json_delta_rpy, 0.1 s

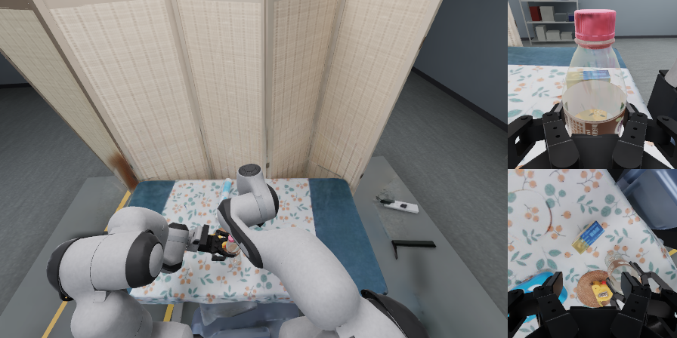R 377 -56 316, 0 0 -100, -75 66 0, 67. L 358 36 162, -5 -94 -35, -100 5 1, 57. Camera -87 -68 1110, 71 0 -71, -3 -100 -3

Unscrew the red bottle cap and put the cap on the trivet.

{"right": {"position": {"x": -4.2, "y": 22.8, "z": -2.3}, "rotation": {"roll": 0.1, "pitch": 0.0, "yaw": -0.9}, "grip": 0.68}, "left": {"position": {"x": 0.4, "y": 0.4, "z": -2.7}, "grip": 0.20}}
